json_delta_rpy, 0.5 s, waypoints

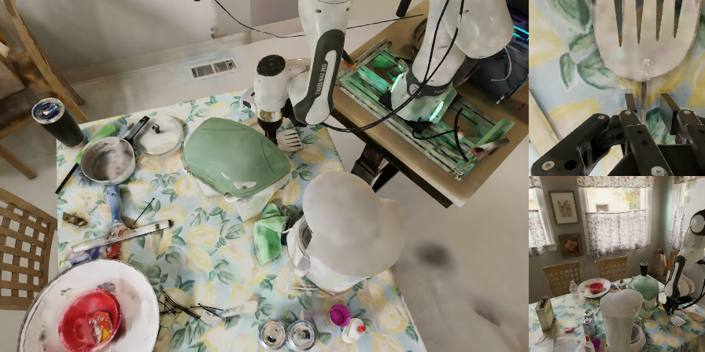R 391 -231 15, 0 0 -100, 52 85 0, 29. Camera 808 215 962, -30 -34 -89, -76 65 1

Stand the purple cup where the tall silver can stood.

{"arm": {"position": {"x": -0.9, "y": 0.1, "z": 170.9}, "rotation": {"roll": 0.1, "pitch": 0.1, "yaw": -3.0}}}
